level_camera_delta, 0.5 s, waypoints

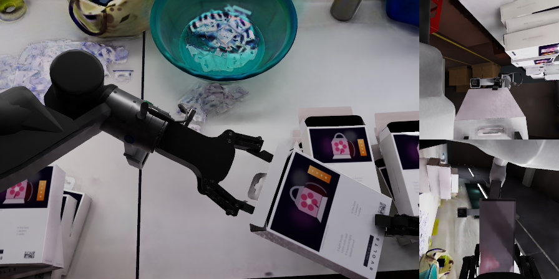R 235 528 95, -95 -28 10, 27 -96 -11, 48. L 65 475 139, 89 29 -35, 37 -1 93, 70. Camera 803, 1 92 39, 100 -1 0

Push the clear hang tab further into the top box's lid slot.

R500500500500500500458 L504509498501501500501
